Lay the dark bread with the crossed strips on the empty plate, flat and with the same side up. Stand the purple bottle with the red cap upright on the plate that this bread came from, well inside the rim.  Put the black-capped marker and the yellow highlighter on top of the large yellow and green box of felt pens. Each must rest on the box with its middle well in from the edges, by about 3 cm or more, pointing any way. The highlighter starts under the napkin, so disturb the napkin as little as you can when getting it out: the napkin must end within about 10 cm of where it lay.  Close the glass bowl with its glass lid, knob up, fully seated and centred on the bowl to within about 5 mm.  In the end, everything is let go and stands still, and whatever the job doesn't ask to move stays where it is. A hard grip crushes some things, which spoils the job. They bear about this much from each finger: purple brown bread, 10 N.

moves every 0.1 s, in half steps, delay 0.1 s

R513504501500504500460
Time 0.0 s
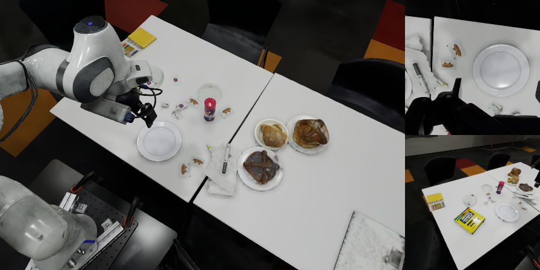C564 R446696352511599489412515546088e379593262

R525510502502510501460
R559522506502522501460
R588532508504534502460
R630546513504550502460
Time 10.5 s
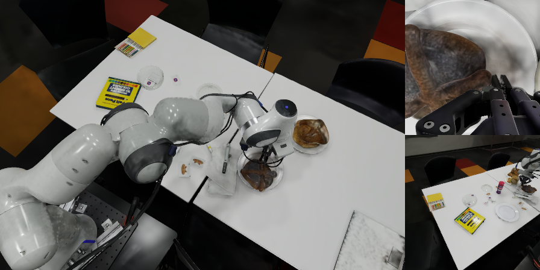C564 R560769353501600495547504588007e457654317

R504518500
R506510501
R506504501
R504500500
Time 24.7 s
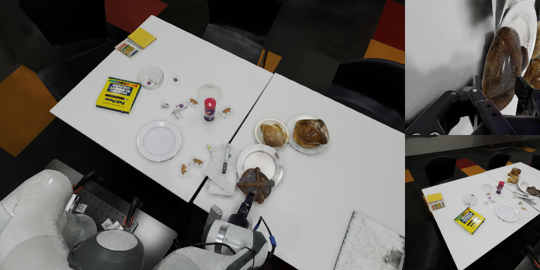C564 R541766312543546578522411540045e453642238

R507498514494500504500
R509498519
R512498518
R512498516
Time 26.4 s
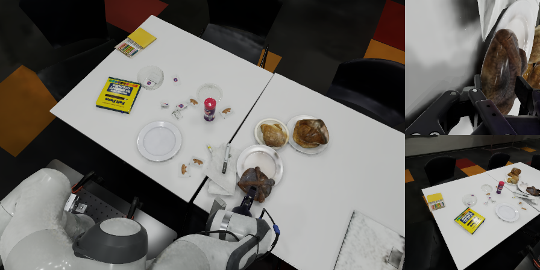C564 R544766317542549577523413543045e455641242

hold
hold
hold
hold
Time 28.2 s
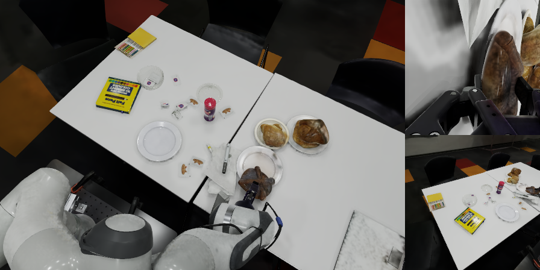C564 R547766322541549577524413542045e457644245

R502496501
R502496501
R502496501
R500496500
R500496500
hold
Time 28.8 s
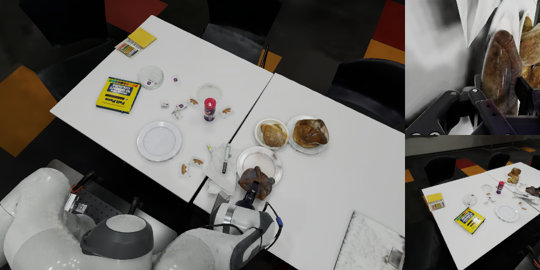C564 R547766323542548577523412542045e457644245

R499496497
R500498496
R500498496
hold
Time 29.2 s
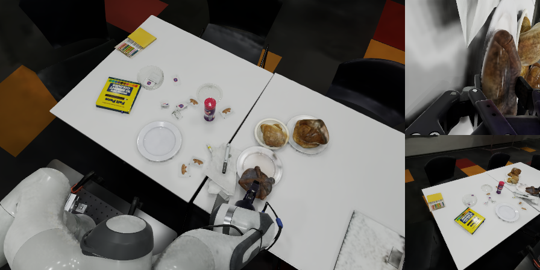C564 R547766323542547578522412541045e457644244

hold
hold
hold
R497496497502500501484
R496492494504500500484
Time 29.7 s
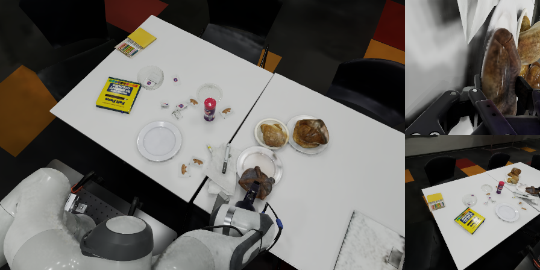C564 R547766323542546578522411541044e457644244

R497488497511500496487
R498484499514500493500
R497486501517500492494
R497492503517500492494
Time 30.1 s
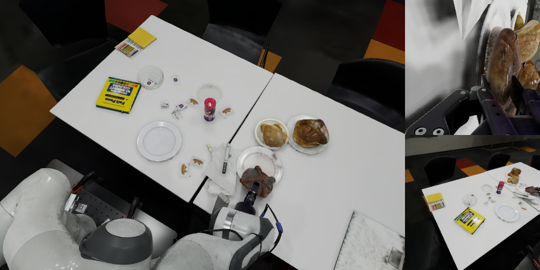C564 R548764322543542580520409537029e457645242

R496494505516500494494
R498492505514500493500
R498490505513500495500
R500486504511500494500
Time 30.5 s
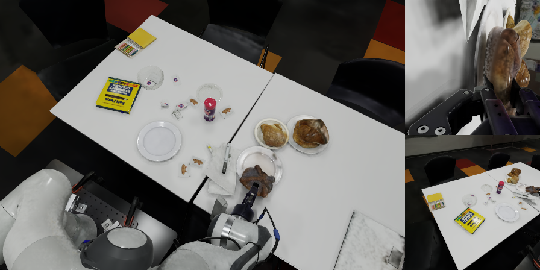C564 R547763322545535582517406530023e456648239

R500474504517500492500
R500462504521500487500
R499434502529500484500
R496412500534500482500
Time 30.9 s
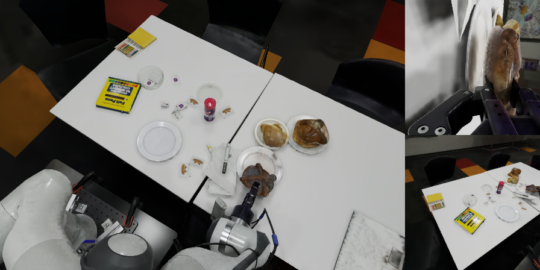C564 R548760322546526585512403523023e455649237

R494398499534500482500
R491394500531498483500
R489414504525498487500
R487434510517496492500
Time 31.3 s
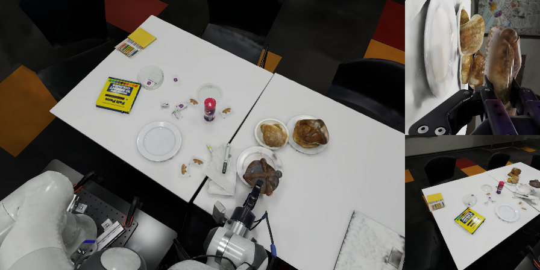C564 R549747320549507587504400506023e452649232

R484460512509496495500
R485474513505494498500
R485482513
R486486511
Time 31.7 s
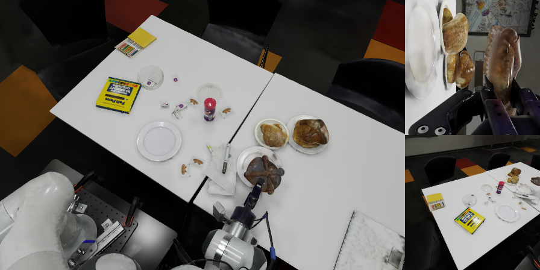C564 R549742320550501587501400501023e450649230

R487488510
R487488510
R488490508
R489492504
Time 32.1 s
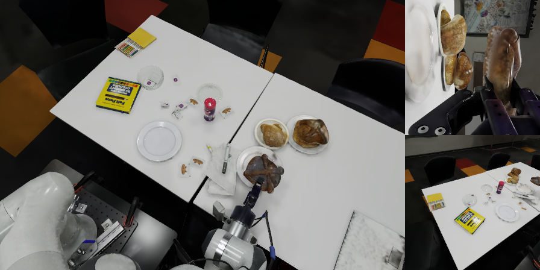C564 R548741322549500587500400500023e450649229

R493494501
R496496498
hold
hold
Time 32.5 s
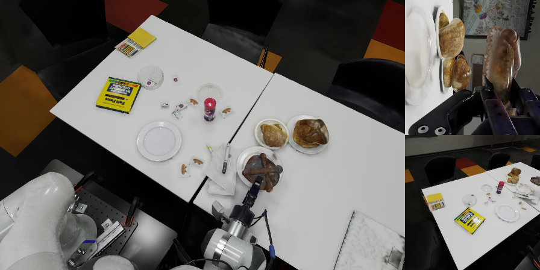C564 R547740322548500588500400500023e449649229

hold
hold
hold
hold
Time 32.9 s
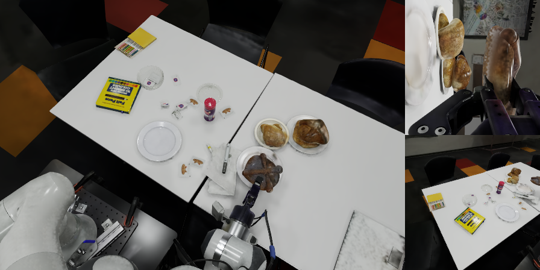C564 R547740322548500588501400500023e449648229

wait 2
R501504503
R501504503
R493500506
R485498509500498500500
R463488521501494498500
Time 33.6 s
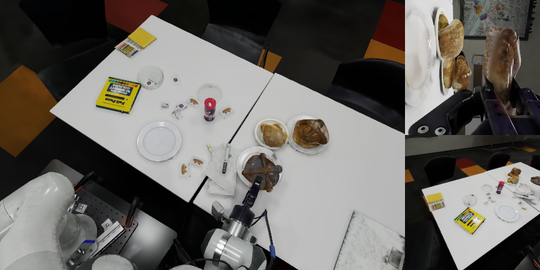C564 R546740322547500588501400500023e449648229

R443476530503490497500
R413464545504482495500
R389454554505478493500
R358456565505472493500
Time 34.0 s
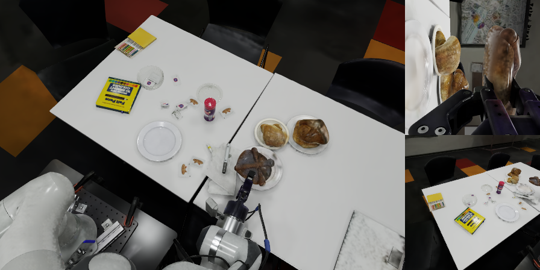C564 R536737329540498592501400497023e448644230

R339462569504468495500
R325472572502466495500
R320480572501464494500
R321484575499462493500
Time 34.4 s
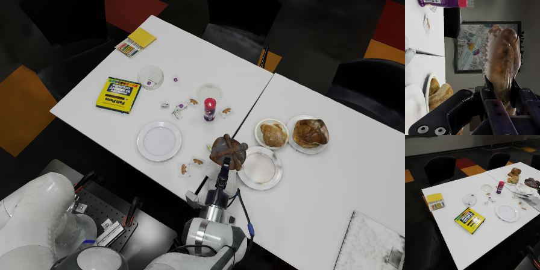C564 R515734339525496597503400495023e447639231

R323486575500462491500
R324488578500460491500
R325488581500460491500
R330494581498462490500
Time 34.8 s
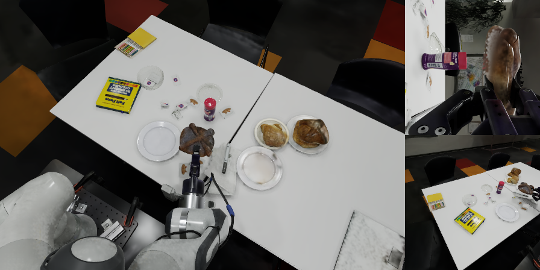C564 R488733351504495600504400495023e447635235

R332500579496464489500
R350530574486470487500
R368560567475478487500
R404584554463488484500
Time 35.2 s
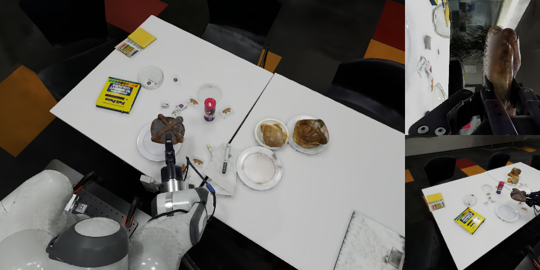C564 R462736362486499599505400499023e450633242

R435596544457496483500
R467588531458500482500
R487578520460500482500
R501560513465500485500
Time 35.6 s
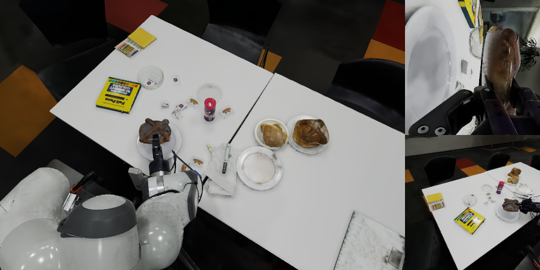C564 R449752368481522596500403523023e454632252

R509550510470502485500
R513534510478502486500
R514524513483502488500
R512512512491500490500
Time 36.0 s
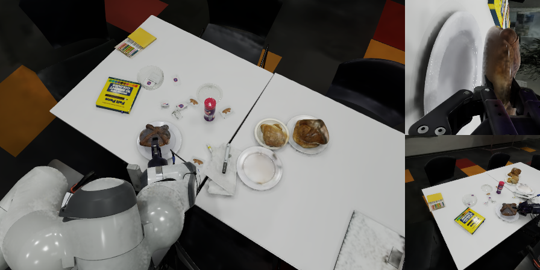C564 R449758368482535592497406535023e455631258

R512504512495502491500
R513500510499502493500
R513500510499502493500
R512500512499502493500
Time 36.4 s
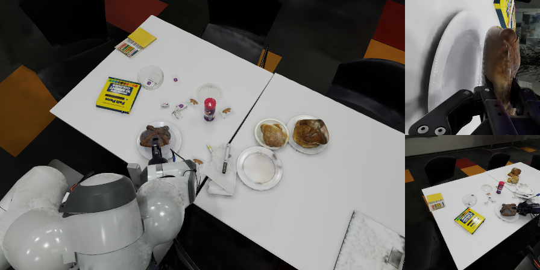C564 R449759368482537591496407537023e455630259

R512500512499502493500
R509500510501500494500
R505500509
R502500505
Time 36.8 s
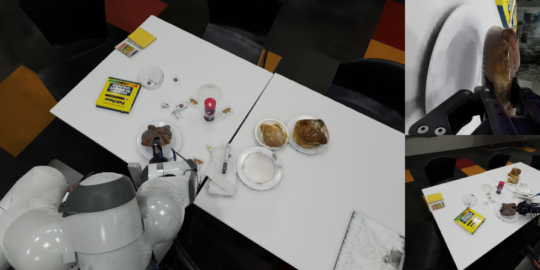C564 R450759369483538591494407537023e455630260

hold
hold
hold
hold
R498492505500502500521
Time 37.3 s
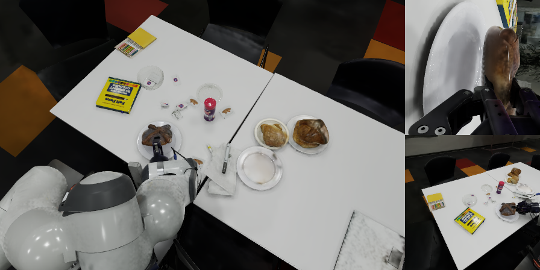C564 R451759369483538591493408537023e455630260

R497484512500502500520
R499484497500500500517
R501488478500500500508
R505494450
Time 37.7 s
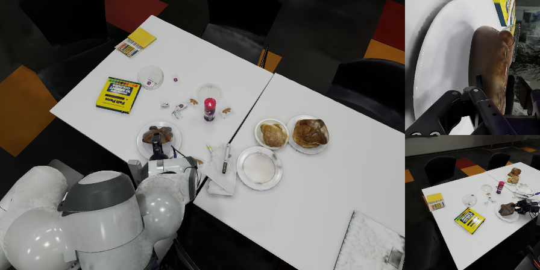C564 R451757371484538591493407537043e455630260

R508494427
R506458422491498500500
R503420427484498502500
R508374466463494499500
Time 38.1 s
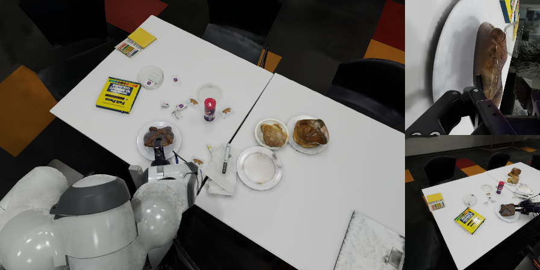C564 R454757364487539591492408539044e451625259

R511344500441490494500
R524356545418482488500e193300737
R545386552402480479500e217344728
R568416534409484469500e257390686
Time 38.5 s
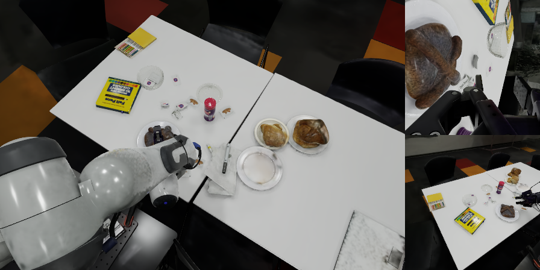C564 R453740370480549585496413550044e433607269

R600420537416488463500
R598424541435496469500
R584448539447498481500
R580472537457500488500e548514495
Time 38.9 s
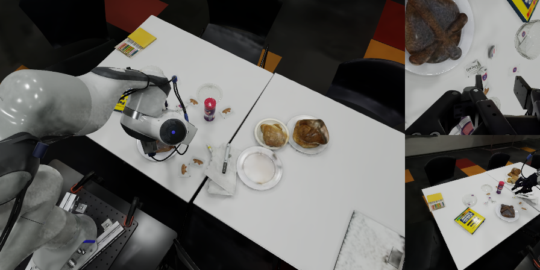C564 R463728379484581556476442578043e410595289

R591484546462498492531e593530492
R592498544467498495531
R610500563465496496528
R590510548470498500519
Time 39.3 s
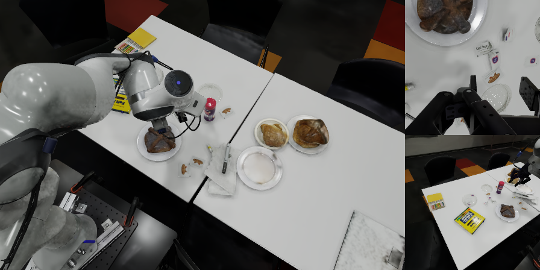C564 R474723386491593537468462587060e414597291

R613510562460496496510
R633510571449492491500
R643520573447492488500
R644536574449494487500
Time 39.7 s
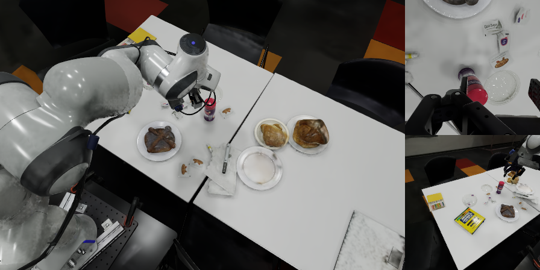C564 R487720397496598519460481590075e427604297

R613560545462500492500
R582578516475504498500
R559572491483506499500
R545552476487508499500
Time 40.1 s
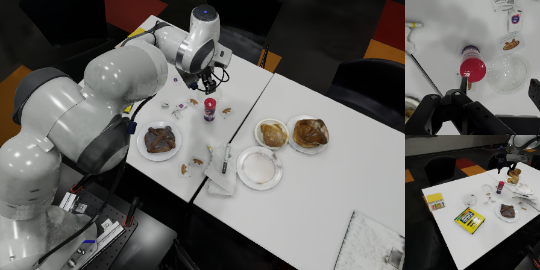C564 R498723407499600505456495590074e437616308

R537532470487508499500
R532520472488506497500
R528518471488506497500
R526522470488506497500
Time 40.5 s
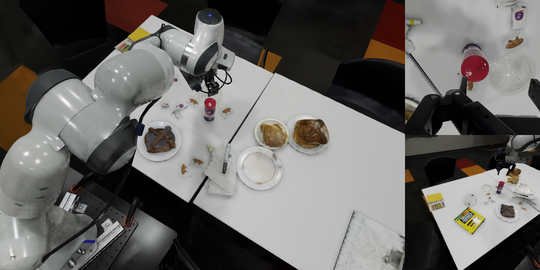C564 R500726407499600503456497590074e439619310

R521522477490506498500
R515518485494504499500
R507512494
R502504501
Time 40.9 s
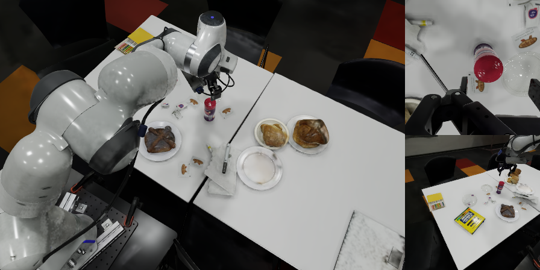C564 R503728404500600499459501591074e440620310

hold
R499494502
R498494499
R499496497
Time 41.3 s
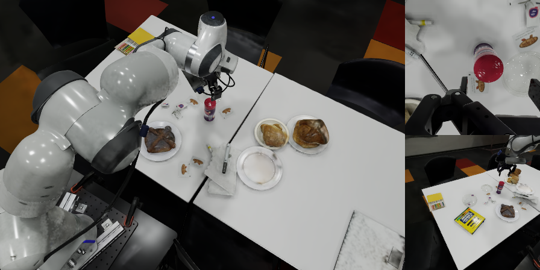C564 R503729404500600499459501591074e441621310

R499498497
R497498497
R497498497
R497498497
R497498497
R500508496
R502518496
R505546498
R511572500
R511592505
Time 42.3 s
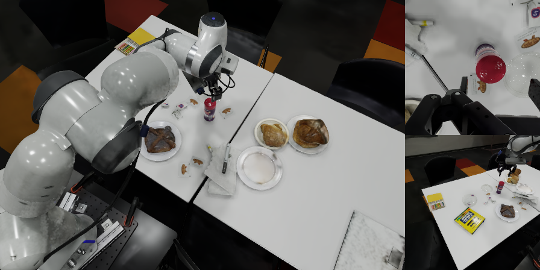C564 R503730403500600498459502591074e441621311

R509596510
R507582514
R504566515
R506552516
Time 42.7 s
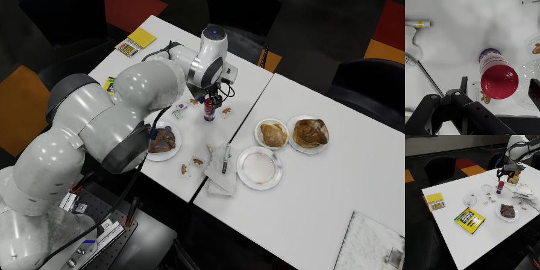C564 R504743402499600497458502591074e444626313

R506542516
R507536514
R507532514
R509528515
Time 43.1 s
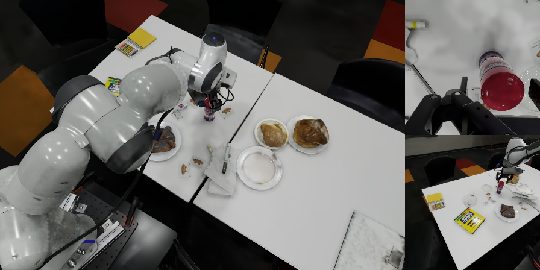C564 R504748402499600497458502591074e446629314

R509526515
R508528517
R508528517
R508526517
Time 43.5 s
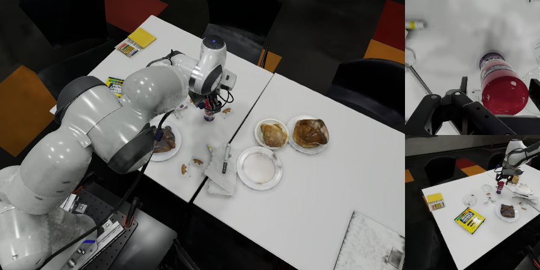C564 R504750402499600497458502591074e446630314

R508522517
R508516517
R508512517
R508510517
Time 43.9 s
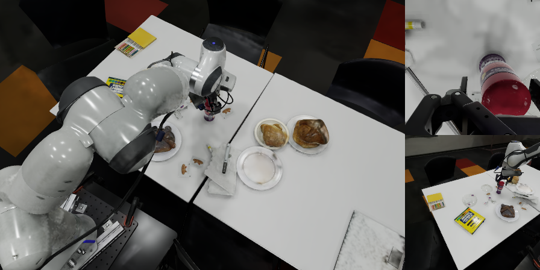C564 R504752402499600497458502591074e447631315

R508510512
R505508509
R503506503
hold
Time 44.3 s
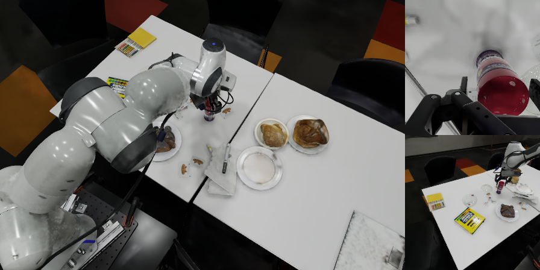C564 R505753404500600499459501591074e447632315

hold
hold
hold
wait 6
R498498499500500500460
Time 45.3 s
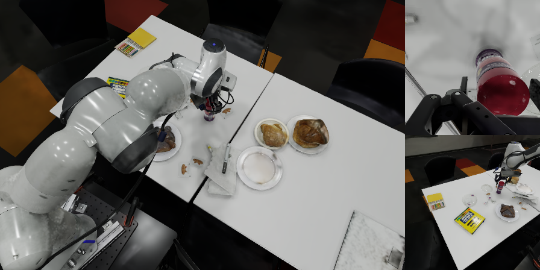C564 R505754404500600499459501591074e447632315

R498498499500500500460
R498498499500500500460
R498498499500500500468
R498498499500500500477
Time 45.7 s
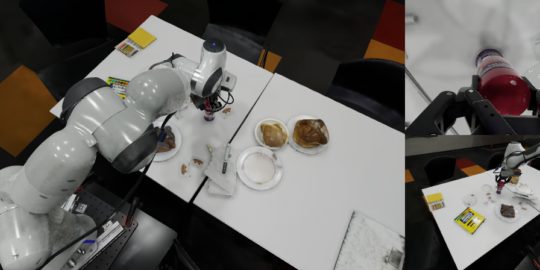C564 R505754404500600499459501591051e447632315

R498498499500500500480
R498498499500500500480
R498498499500500500480
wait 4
R498484499
R499472497
R499432497
R497398497
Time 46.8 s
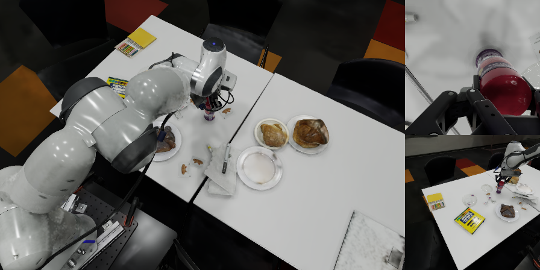C564 R505752405501600500459501591049e447631315

R516372463
R539360432
R571396387499500506490
R591438356501496507490
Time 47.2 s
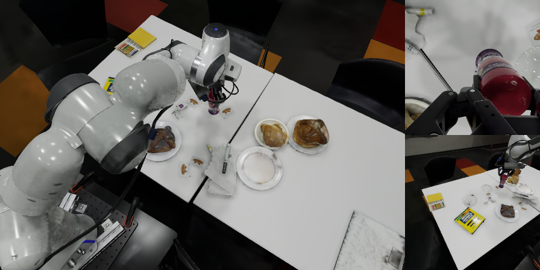C564 R510736401504600499460503592049e444625311

R601478343500494509490
R601500343502494510490
R602506350502494510490
R603502355503494508490
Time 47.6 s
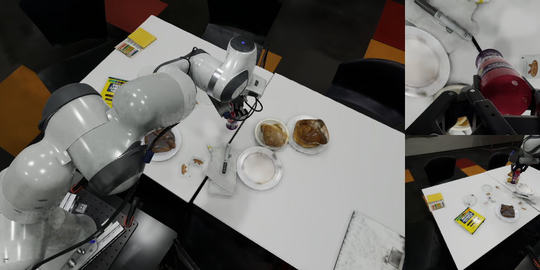C564 R528730378504600498461504592049e446620301

R606502363505494509490e528516460
R610500367506494507490e532526466
R606522383506494507490
R599548397506494507490
